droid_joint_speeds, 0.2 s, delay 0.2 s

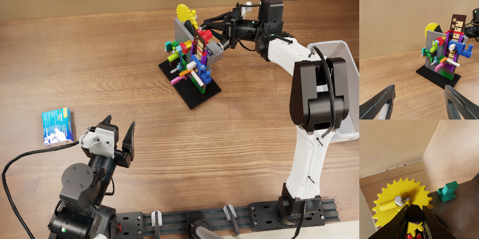R joints 2 127 88 13 -62 80, 538 -78 178, 39 90 -19, -30 -8 -95, 17. L joints -20 8 18 -17 0 0, 217 171 243, 93 -34 -14, -34 -94 0, 57. Camera -41 47 891, 37 -2 -93, -8 -100 -1

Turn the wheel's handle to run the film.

[-0.01, 0.04, -0.10, 0.18, -0.01, 0.01, 0.88, 0.00, 0.00, 0.00, 0.00, 0.00, 0.00, 0.39]
